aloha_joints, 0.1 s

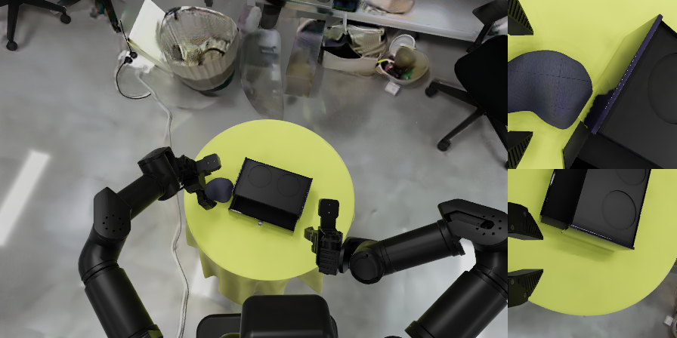R joints -117 -48 144 -149 -139 -28 -65, 351 -158 140, 42 -3 -91, -8 -100 -1, 38. L joints -94 36 -127 -69 56 20 -42, 539 184 17, 7 -31 -95, -98 -19 0, 108. Camera 71 42 1279, 40 0 -92, -2 -100 -1
[-1.641, 0.623, -2.209, -1.209, 0.971, 0.352, -0.727, 1.00, -2.042, -0.835, 2.513, -2.596, -2.426, -0.487, -1.132, 0.35]

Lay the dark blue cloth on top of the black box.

[-1.641, 0.623, -2.209, -1.209, 0.971, 0.352, -0.727, 1.00, -2.036, -0.842, 2.507, -2.596, -2.423, -0.482, -1.136, 0.36]
